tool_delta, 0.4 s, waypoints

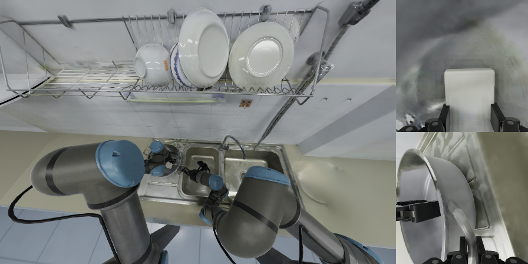R -140 863 201, -69 63 36, 56 78 -29, 12. L -266 921 288, 0 100 0, -94 0 34, 47. Camera 941, -4 85 53, 100 4 0

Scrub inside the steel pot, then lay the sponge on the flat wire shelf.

R500500500500500500488 L499496500500500500479
